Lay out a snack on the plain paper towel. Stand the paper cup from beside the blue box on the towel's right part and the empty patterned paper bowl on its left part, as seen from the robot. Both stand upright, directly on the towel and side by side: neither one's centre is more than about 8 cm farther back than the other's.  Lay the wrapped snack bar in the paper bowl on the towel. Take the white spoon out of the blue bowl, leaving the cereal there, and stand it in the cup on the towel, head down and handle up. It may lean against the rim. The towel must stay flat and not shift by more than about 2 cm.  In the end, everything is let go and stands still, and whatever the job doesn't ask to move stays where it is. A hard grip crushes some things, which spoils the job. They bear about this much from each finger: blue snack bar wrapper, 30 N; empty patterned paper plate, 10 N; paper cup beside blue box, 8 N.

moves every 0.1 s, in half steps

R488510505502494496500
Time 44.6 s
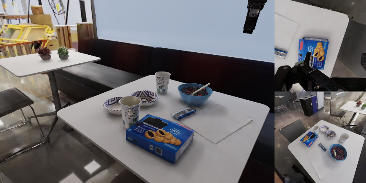C524 R565512360486598488450483415088e666427294

R479518511504488492500
R457534520507476486500
R437546529509468480500
R424554536511462475500
R418558542511460473500
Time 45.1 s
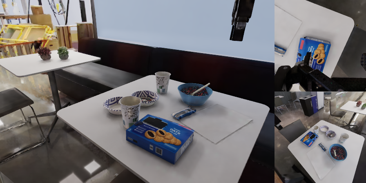C524 R559518362496600491461490408088e656424301

R416560544511458471500
R416558546511458471500
R414558547511458473500
R414556547511458473500
R414556547511458473500
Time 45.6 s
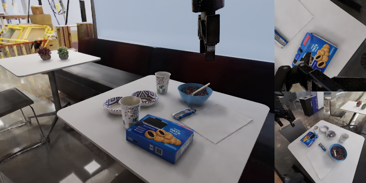C524 R546529368514599499484501401088e633422312

R414556545511458473500
R416556542511458473500
R418554542509460474500
R420554542509460472500
R422552542509460472500
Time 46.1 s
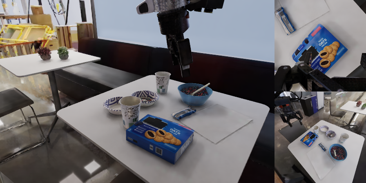C524 R532540375527596511509509401088e613427321

R422552540510460469500
R422552540510460469500
R420552538510460469500
R420552540508460470500
R420550540508460470500
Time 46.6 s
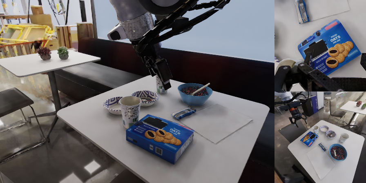C524 R519550381538589526535512407088e594437327

R420550542510462469500
R418552542510462469500
R418552540511462471500
R418552540511462471500
R418552542510462469500
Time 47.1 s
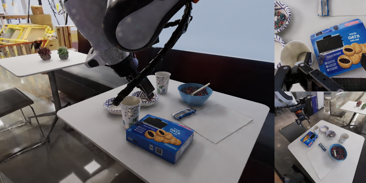C524 R505561387543580541558511419088e579452329

R420550542512462469500
R422548542513464471500
R440534533511472477500
R448528531509476480500
R455520528507480482500
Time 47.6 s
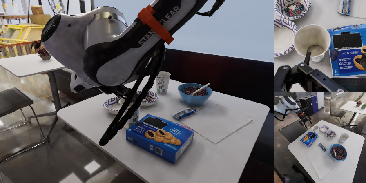C524 R494570392543572554574506433088e568467329

R459514528507480484500
R463512524507482486500
R471508520507486488500
R477506515507488488500
R479504513507490488500
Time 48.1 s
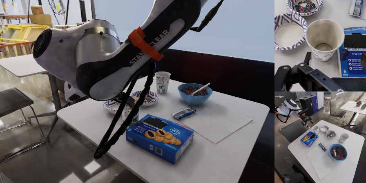C524 R488573395542569559580503440088e565476328

R481502513505490490500
R481504513505492490500
R483504515505492490500
R487500513506492492500
R491498511506494492500
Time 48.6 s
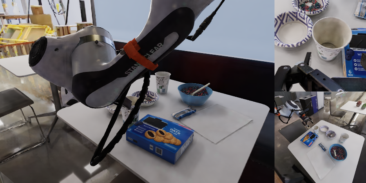C524 R486575396542567562582501443088e563480328

R496494506504496494500
R498492506504498494500
R500492506504498494500
R500492506504498494500
R500494504
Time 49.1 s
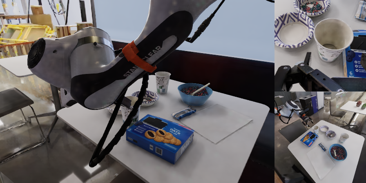C524 R485575397542565563583500444088e562482327

hold
hold
hold
hold
hold
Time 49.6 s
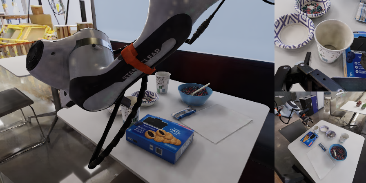C524 R485574397543564564583500444088e562483327

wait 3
R509512510
R517526523
R528540535
R532550544
R524542535
R522540531
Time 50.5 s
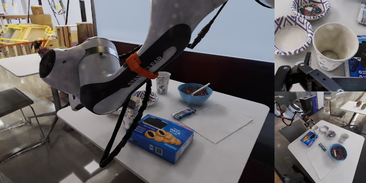C524 R490580403544563564583499444088e562484329

R519536523
R517532521
R515528515498500506500
R513526513498500506500
R511524511500500506500
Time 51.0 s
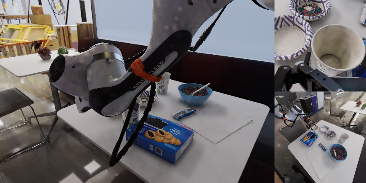C524 R492584407545563564583498444088e563485331

R511522511500500506500
R511524511500500506500
R511524511500500508500
R511524511500500508500
R508520508500500508500
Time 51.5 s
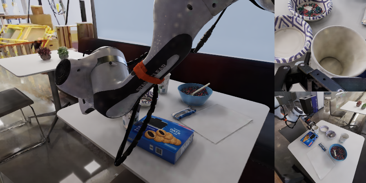C524 R494586410544563564583498445088e563486332

R506516504500502508500
R504512500500502508500
R502510498500502508500
R502510496500500508500
R502510496500500506500
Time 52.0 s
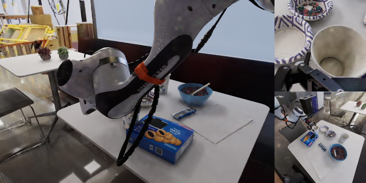C524 R494587410543563564583499445088e563486333

R504508498
R504502498
R502496498
R502492498
R502492498
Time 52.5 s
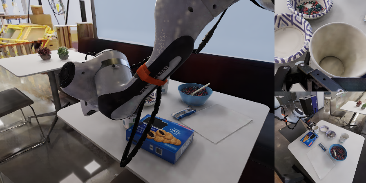C524 R494589410543564564583500445088e563485333

R502494498
hold
hold
hold
hold
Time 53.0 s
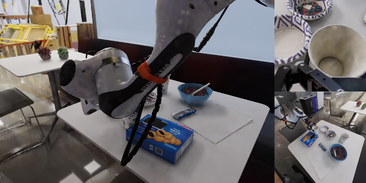C524 R495588410543564564583500445088e563484333

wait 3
R498502500500500500490
R498502500500500500490
R498502500500500500492
R498502498
hold
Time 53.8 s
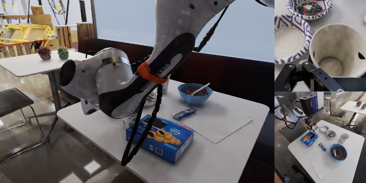C524 R495588410542564564583500445078e564483333

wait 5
R498464500
R498426500
R500390500
R504364500
R512392495
R520432491496500494500
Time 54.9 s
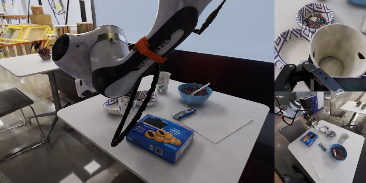C524 R492572412541564565583504444078e565477332

R523470489496500494500
R523492489496500492500
R521498489496500492500
R518496491496500494500
R514492491
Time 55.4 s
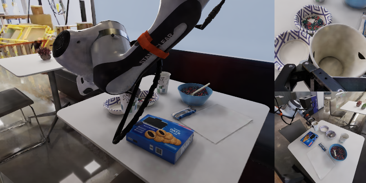C524 R494571411542564565583502445078e566474332

R510490493
R506490496
R504494498
hold
hold
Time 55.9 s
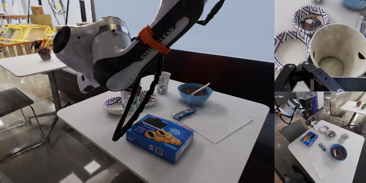C524 R495569410543565563583500444078e567472331

R498504502
R498504502
R496502502
R496502502
R496502502
R496502502
R496502504
R496502504
R516502507
R535502510500502500500
R563504513500504502500
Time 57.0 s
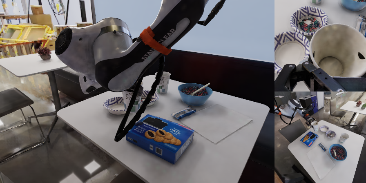C524 R497569411544564563583499444078e568471332

R583502514500506502500
R597498513500506504500
R605494513500506506500
R607492510500506506500
R607492510500504506500
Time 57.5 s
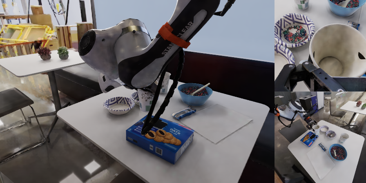C524 R513571415548563560579497439078e572463333

R605492509502504506500
R603492509502504506500
R603492509502502506500
R601492509502502508500
R599492509502502508500
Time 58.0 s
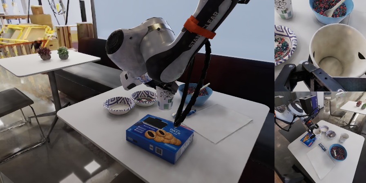C524 R532571418551563558576497436078e579454334

R599492509502502508500
R596492507502502506500
R596492507502502506500
R594492507502502508500
R593492509502502508500
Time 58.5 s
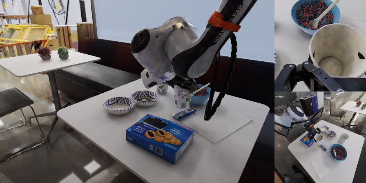C524 R551571421554563556573497432078e586447335

R593492509502502508500
R593492511502502508500
R591492509502502508500
R591492509502502508500
R589492509502502506500
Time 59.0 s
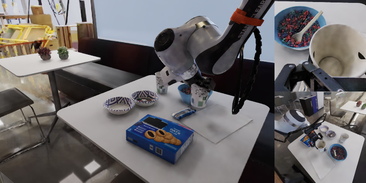C524 R570571424556563553570497429078e593442337

R589492509502502506500
R587492511502502508500
R585492512502502508500
R585498512502500508500
R583506512502500508500
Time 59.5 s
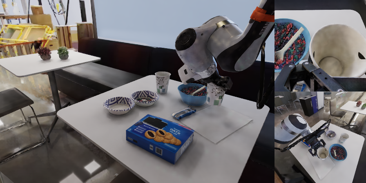C524 R588572428558563551567497426078e599439338

R577524510502498508500
R569534508502498506500
R544530506502498506500
R528536507502496506500
R516538509504496506500
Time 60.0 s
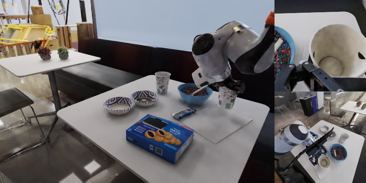C524 R601577429558564550566498425078e601439341

R513542509504496504500
R511540509504496504500
R505532510502496504500
R501528512502496504500
R497524512502496506500
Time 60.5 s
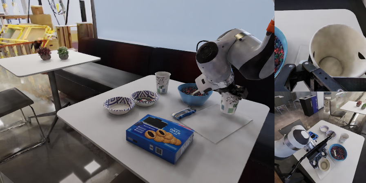C524 R604582428559564550566498425078e599441343

R495524514504496506500
R495524514504494504500
R495526514504494504500
R493526514502496504500
R491520516502496504500
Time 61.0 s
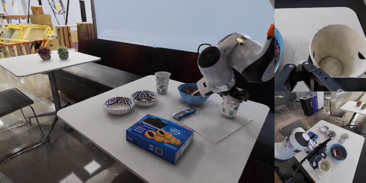C524 R606585428559564550566498425078e597443344

R489514517502496504500
R487510517504496506500
R485508515504496506500
R485506515502496506500
R487506515502496504500
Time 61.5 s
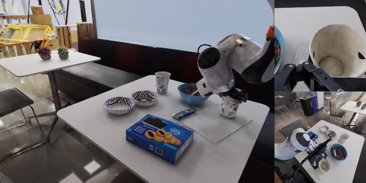C524 R605586429558564550566499425078e597444345

R489506513
R492506506
R494506502
R496504498
R496502498
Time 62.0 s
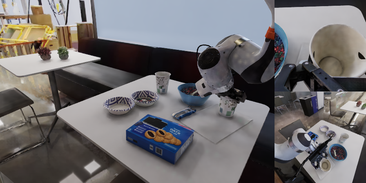C524 R605587430556564552567500426078e597444346

hold
hold
hold
R502496498
R502496498
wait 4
R502496498500500500510
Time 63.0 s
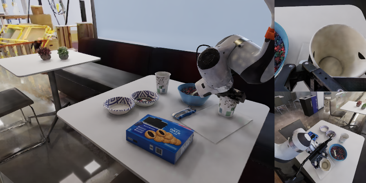C524 R604587430556565552567500426079e597444346

R502496498500500500510
R502498498500500500508
hold
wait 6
R489490487
R475482475
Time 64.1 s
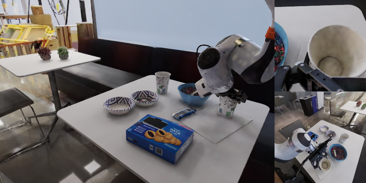C524 R604587430556565552568500426088e597444345

R456472458
R443464445
R434460433
R434458429
R434458431
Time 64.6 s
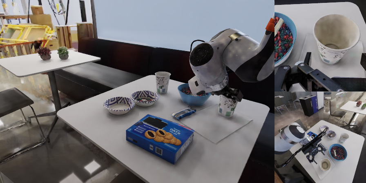C524 R593581421556564553568502426088e598440340

R436460433496502500500
R429468446498502506460
R423474454501504510460
R416486470505508518460
R409494483509510524460
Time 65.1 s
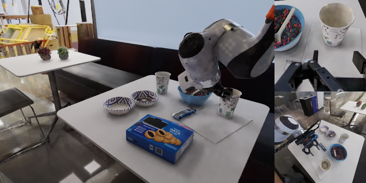C524 R579575413552566554567508426061e600436334

R402502495512512529460
R396508501514514531467
R392514504512514533476
R390520504512514535486
R388526506512514535500
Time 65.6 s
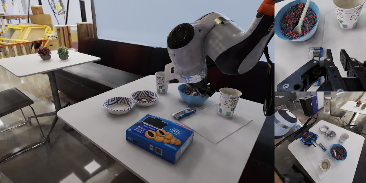C524 R563572412542570558558528424022e598436332

R386530506514514535500
R384532506514514535500
R382532506514514533500
R382532508514512533500
R382532508514512533500
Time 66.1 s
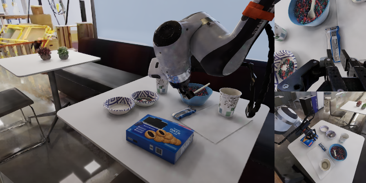C524 R545573413532572562544546423022e593440332

R382532510514510533500
R382532510514510533500
R380532512514510535500
R380530512516510535500
R380530512516510533500
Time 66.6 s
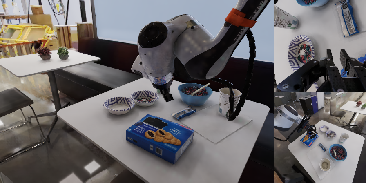C524 R527573413521572566527561425022e587444331

R380532512516508533500
R380532512516508533500
R380532512516508533500
R381534514518508533500
R381534514518508533500
